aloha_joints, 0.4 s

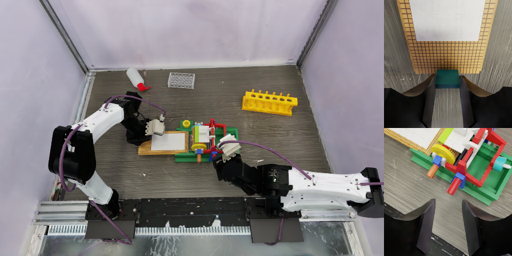R joints 79 43 34 -32 41 30, 136 -108 164, 74 44 -51, 51 -86 -1, 40. L joints -15 96 64 -55 15 74, 281 219 69, -1 -26 -97, -100 0 1, 34. Camera -171 -29 950, 50 2 -87, -1 -100 -3
[-0.261, 1.669, 1.121, -0.956, 0.255, 1.294, 0.39, 1.378, 0.748, 0.589, -0.561, 0.715, 0.522, 0.46]

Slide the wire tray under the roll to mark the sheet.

[-0.312, 1.691, 1.148, -0.944, 0.276, 1.253, 0.34, 1.378, 0.748, 0.589, -0.561, 0.715, 0.522, 0.46]
